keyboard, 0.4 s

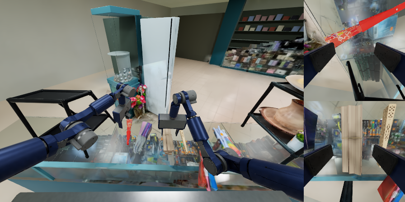R 113 565 429, 0 99 14, 100 1 -4, 85. L -207 571 535, -11 99 7, -31 3 -95, 85. Base. Camera 658, 0 58 82, 100 0 0

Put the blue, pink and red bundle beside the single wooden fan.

R> d49 s34 k3 e4 j2
